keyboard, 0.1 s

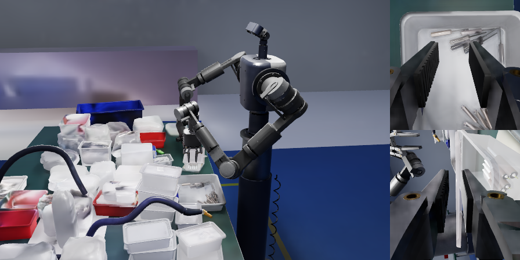R -42 858 2042, 21 15 -97, 1 99 15, 12. L -13 780 1706, -3 93 37, 100 0 7, 29. Camera 962, 0 34 94, 100 0 0

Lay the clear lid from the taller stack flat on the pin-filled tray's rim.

R> z7 L> z2
